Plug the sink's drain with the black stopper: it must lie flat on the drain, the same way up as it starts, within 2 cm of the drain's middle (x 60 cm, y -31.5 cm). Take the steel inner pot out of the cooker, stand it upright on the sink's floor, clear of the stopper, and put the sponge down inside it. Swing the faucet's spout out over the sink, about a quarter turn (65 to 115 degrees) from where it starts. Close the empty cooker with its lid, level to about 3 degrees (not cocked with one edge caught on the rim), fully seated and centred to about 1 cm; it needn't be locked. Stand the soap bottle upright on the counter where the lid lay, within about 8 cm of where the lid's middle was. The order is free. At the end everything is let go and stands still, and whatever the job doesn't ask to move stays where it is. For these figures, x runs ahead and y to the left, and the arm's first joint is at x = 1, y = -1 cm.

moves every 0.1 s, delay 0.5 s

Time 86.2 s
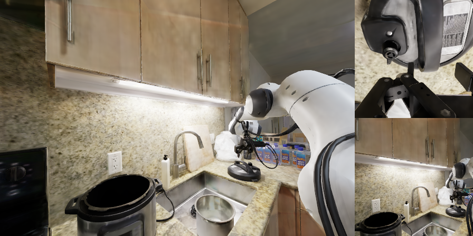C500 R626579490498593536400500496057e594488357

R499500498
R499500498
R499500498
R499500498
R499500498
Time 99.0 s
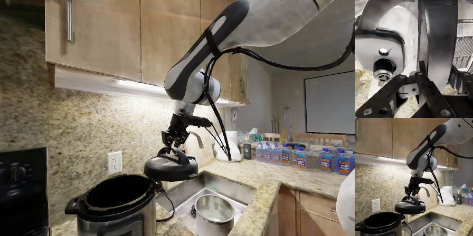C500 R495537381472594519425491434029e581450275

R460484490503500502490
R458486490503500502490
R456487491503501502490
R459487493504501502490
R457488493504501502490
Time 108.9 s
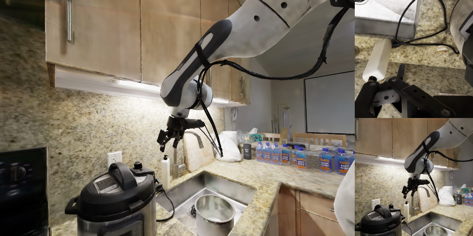C500 R492539394472593525438502421080e576449284

R517501523497493502500
R516503527497492502500
R514506529497490502500
R515508534497489503500
R510507529496490503500
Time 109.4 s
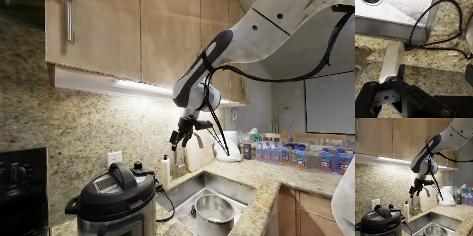C500 R504541403471593524442503419080e577449287

R503513532497488503500
R495518535497486504500
R490523539498484505500
R490520533497487504500
R484522533498486504500
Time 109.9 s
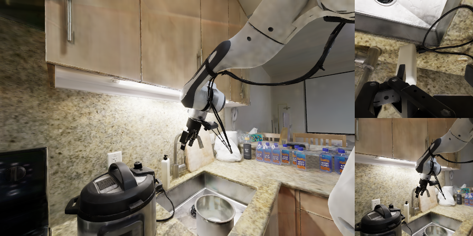C500 R514542414470593523447503415080e576449294

R477523533498485505500
R472525535498484506500
R476519528498487505500
R472519529498488505500
R468516528499489505500
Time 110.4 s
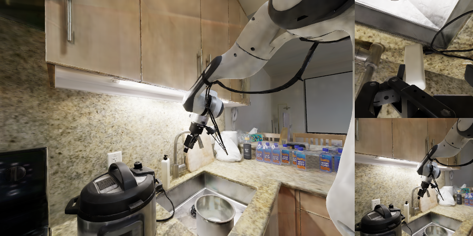C500 R516549425466592519458503409080e573451307

R468512524499490505500
R467510522498491504500
R469508519498492504500
R470506517498493504500
R473505514498494503500
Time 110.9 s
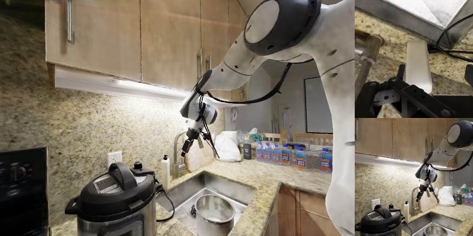C500 R511557435462591514469502405080e569456320

R478505510498494503500
R480504508498495502500
R481503506498495502500
R481502505498496502500
R481503504498496502500
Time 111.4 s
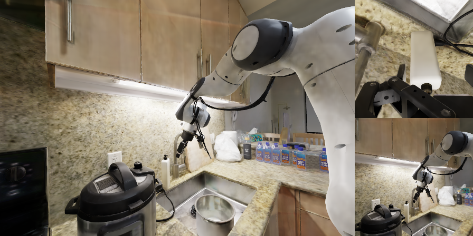C500 R502560442460591513474502403080e566461329

R481503503498496501500
R482503503498496501500
R485503502498497501500
R488503500498497501500
R490503499497497501500
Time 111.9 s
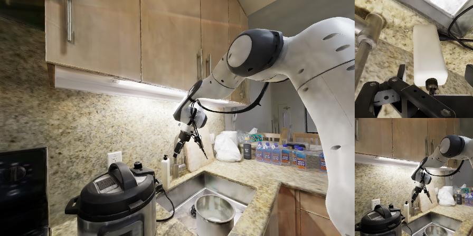C500 R498561445459590512475502403080e564463332

R491502498497497501500
R491502498497497501500
R492502498498498501500
R492502499
R494502500
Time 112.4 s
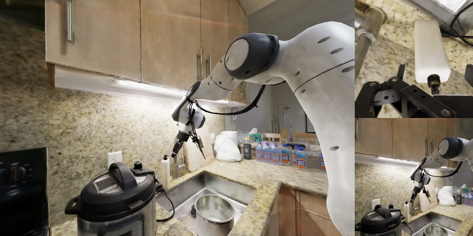C500 R496561447458590512476502403080e563465334

R496501500
hold
hold
hold
hold
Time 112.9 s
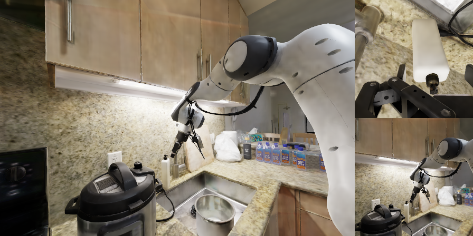C500 R494562446458590510478500402080e562465334

hold
hold
hold
hold
hold
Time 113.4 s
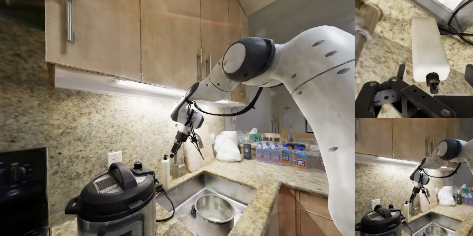C500 R493562446457590509478500403080e562466335

hold
hold
hold
hold
hold
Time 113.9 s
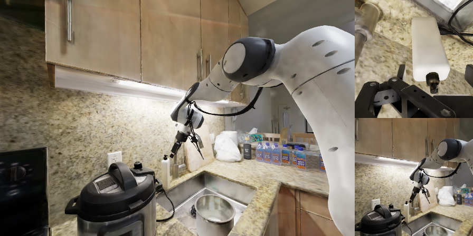C500 R493562446457590509478500402080e562466335

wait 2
R497504499500498500500
R494508500500496500500
R490512501500495500500
R487515503499495500500
R484517505499496500500
R481516507500497500500
R480516509
R480515510
R484511511
R486510512
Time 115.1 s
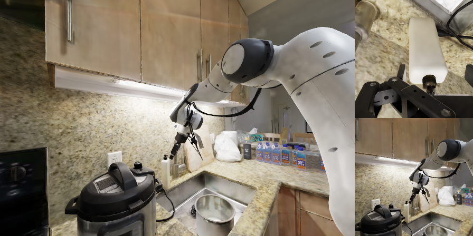C500 R492564445457590508483500402080e561467336

R487509512
R487509512
R488508512
R488509512
R488509511
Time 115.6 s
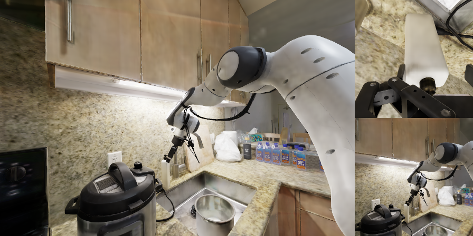C500 R487569445457590505486499401080e559470339

R487510511
R488509511
R490508510
R492507510
R493506509
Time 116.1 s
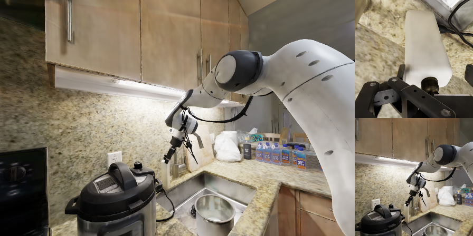C500 R484571445457590505487499401080e558471340

R494505509
R494505508
R495504508
R498503507500501499460
R501501505500501499460
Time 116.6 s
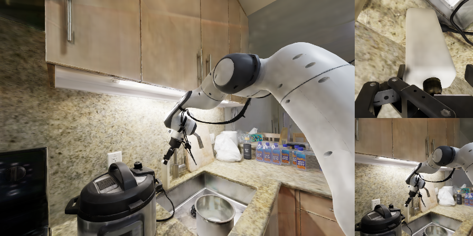C500 R483572446457590505487499401080e557473341

R502499503500500500460
R502499501500500500460
R502499499500500500460
R502499499500500500460
R502499499500500500460
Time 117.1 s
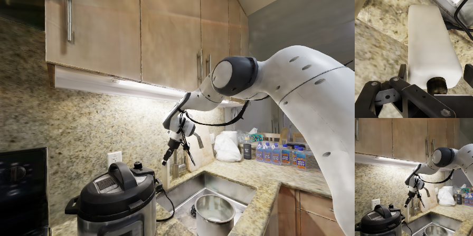C500 R481573448457590506485500401073e556474342

R502499499
R502499499
hold
hold
hold
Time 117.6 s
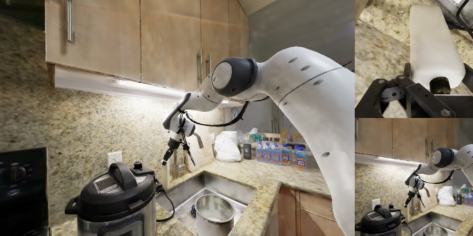C500 R481573448457590506485500401066e556475343

hold
hold
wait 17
R499490501
R499480500
R504470498
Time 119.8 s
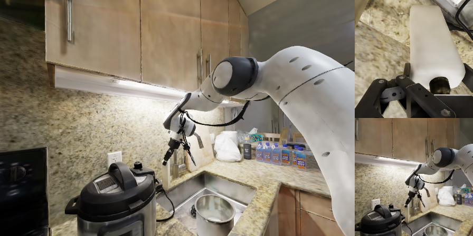C500 R481573448457590506484499401066e557474342

R510463494
R524469486
R536477480
R533487480
R536493477
R537495475
R539495474
R542493476499503502490
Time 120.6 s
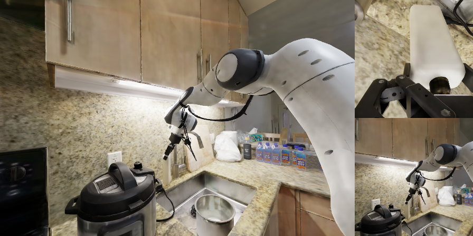C500 R484564448456589508484501401066e559470339

R544492479499506502490
R545491482500508502490
R531491488501506502490
R531492493501509503490
R533493497502513503490
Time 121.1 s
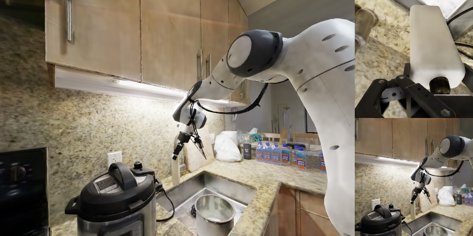C500 R499563441459591507484501401066e565463332

R537494500502515503490
R542494502501519503490
R543493504501522503490
R535491505501520503490
R534491507501521502490
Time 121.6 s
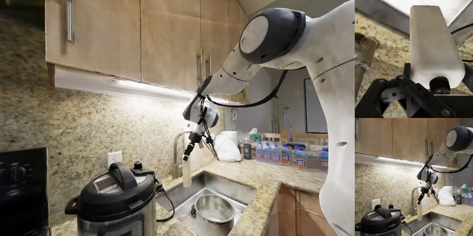C500 R515563435460591509476499403066e570457324

R535491509501522503490
R531491509501520503490
R535492512501520503490
R537492515501521503490
R535492516501520502490
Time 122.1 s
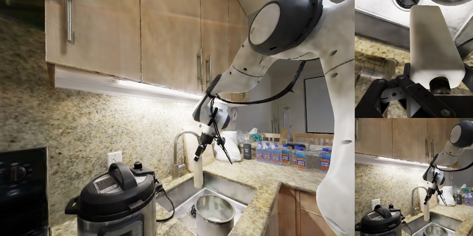C500 R532564435463591518457500410066e574455318

R536492519501520502490
R538492522501520502490
R540493524501520502490
R541494528501519501490
R541496532501519501490
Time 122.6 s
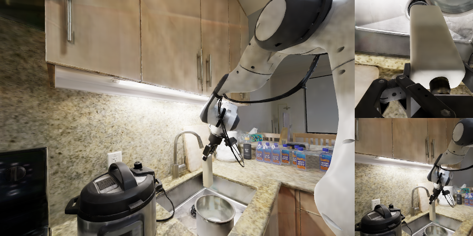C500 R547564437467591526438500422066e576453315

R541498536501518500490
R529498533501513500490
R528498538501513500490
R530498543501513500490
R535499548501514500490
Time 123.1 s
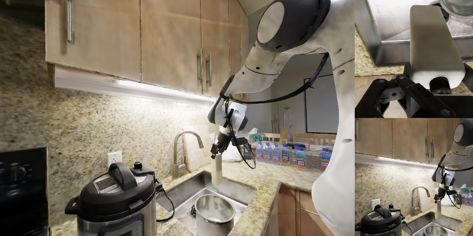C500 R562563442473590533422499438066e578453316

R528499543501511499490
R530500545501512499490
R532500546501513499490
R536499549501514500490
R529499543501511499490
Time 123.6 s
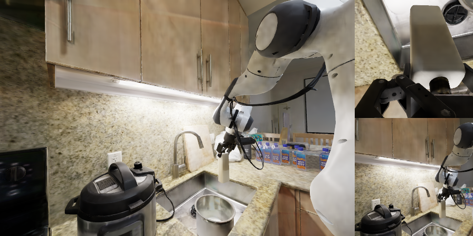C500 R575563448478590537413499451066e579455319

R531500544501511499490
R532501545501512499490
R536501548501513500490
R529500542500511500490
R531501543500511500490
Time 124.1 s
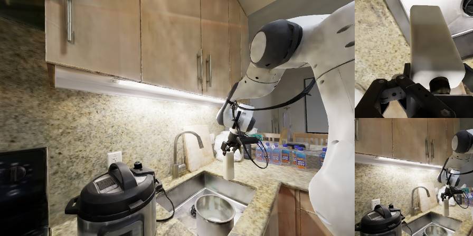C500 R586564457484590540407499464066e580458326

R532501543500512500490
R535501546499513500490
R538502547499513500490
R540503548499513500490
R532503542499510500490
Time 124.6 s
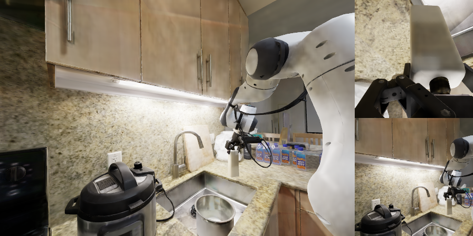C500 R598564466489590543403500477066e581462333

R529504540499509500490
R527505537499508500490
R527506535499506500490
R527507532499504499490
R519506527
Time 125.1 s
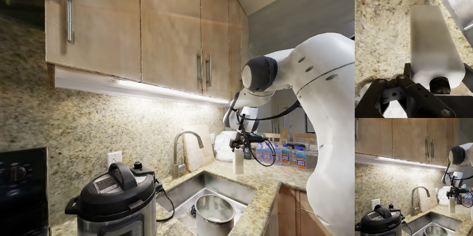C500 R612564476496589544400500492066e583468341

R515507524
R511508522
R507507520
R504509518
R502510517
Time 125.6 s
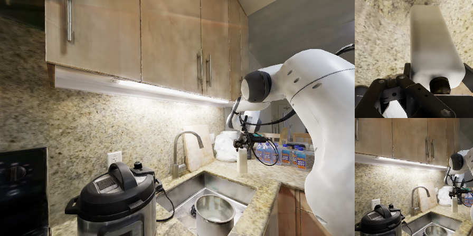C500 R623566483500589545400500500066e586475348

R499508516
R498508515
R497508515
R497508514
R496509515
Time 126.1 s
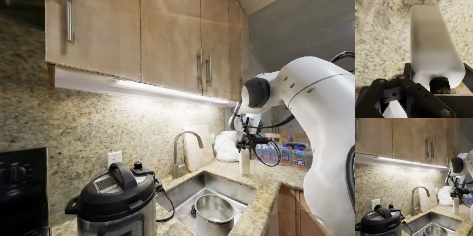C500 R628569486501590544400501501066e588478351

R496510515
R496508515
R497506516
R497503516
R497503516
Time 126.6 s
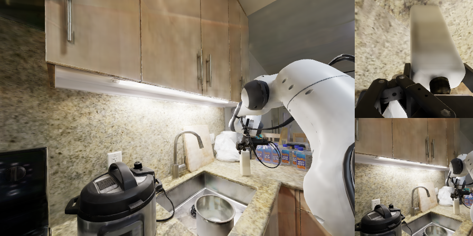C500 R628571486502590543400501502066e588480352

R497503516
R497503516
R497503514
R497503511
R498503507
R499503503
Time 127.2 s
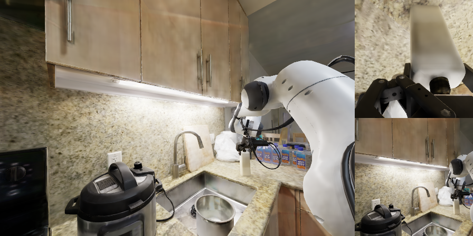C500 R628573486501590543400501501066e588481353

R499503500
R499504498
R499504497
R499504496
R499504496
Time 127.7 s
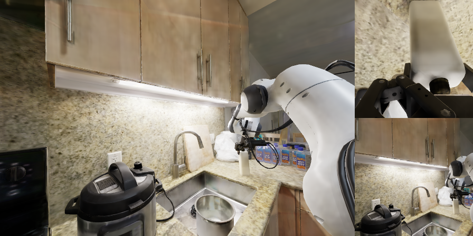C500 R628573490501589545400501501066e588483355

R499504496498500501514
R499503496498500501514
R499504496498500501514
R499501498499500500508
R499495500
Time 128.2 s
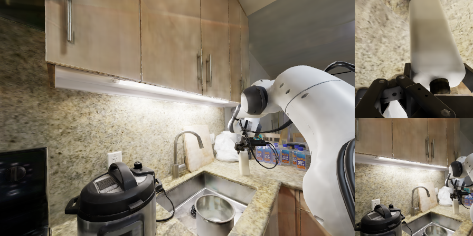C500 R628573491501589545400501501066e589484355

R499493501
R499493501
R499494501
R499495500
R499496499
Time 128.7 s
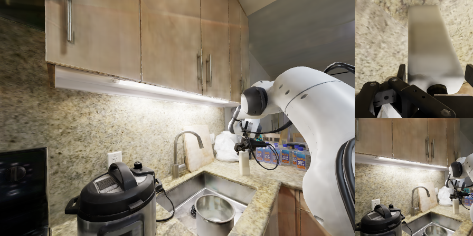C500 R627576490500590543400500501080e589485356

R499498498
R500489491
R500481485
R500471478
R500466471
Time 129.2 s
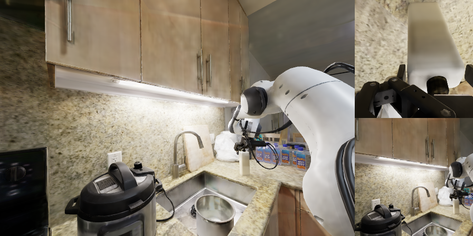C500 R627574490500590544400500501080e589484355

R500459464
R499453460
R499448457
R498444455
R498451458
